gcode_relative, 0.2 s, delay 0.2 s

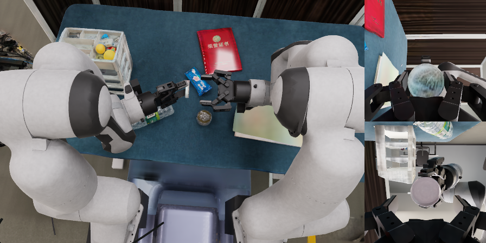R 388 -22 195, -1 100 0, -100 -1 0, 85. L 387 42 194, 48 -88 0, 0 0 100, 56. Camera -48 15 1077, 34 2 -94, 7 -100 0

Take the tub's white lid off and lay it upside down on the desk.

T1 G91 G1 X-0.9 Y18.5 Z-1.4 A-0.3 B0.1 C0.0 S78.6
T2 G91 G1 X0.0 Y0.0 Z0.0 A0.0 B0.0 C0.0 S15.8
